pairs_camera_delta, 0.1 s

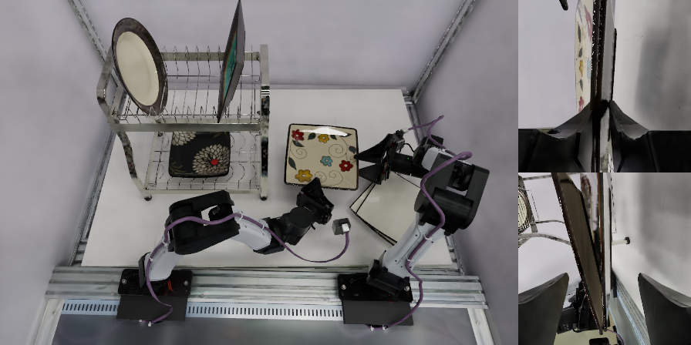R 301 -28 976, -85 -27 45, 23 58 78, 74. L 171 35 942, 64 -60 48, 4 66 75, 15. Camera 968, 0 -50 -87

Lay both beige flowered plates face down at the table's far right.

R: position x=-34 y=-16 z=+3 rotation rx=+4.7 ry=-1.0 rz=+1.0 grip=+1 | L: position x=+0 y=-8 z=-13 rotation rx=+1.5 ry=+3.7 rz=-2.1 grip=-15
